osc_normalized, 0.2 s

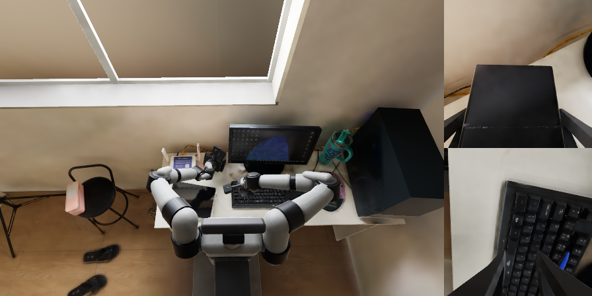R 267 -82 127, -7 6 -100, 98 17 -6, 29. L 506 43 71, 69 -42 -59, -51 -86 1, 81. Camera -145 36 1300, 51 -1 -86, -1 -100 0

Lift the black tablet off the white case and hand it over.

[-0.008, -0.001, -0.004, 0.000, 0.000, 0.000, 0.36, -0.014, 0.011, -0.002, 0.017, 0.006, 0.002, -0.81]
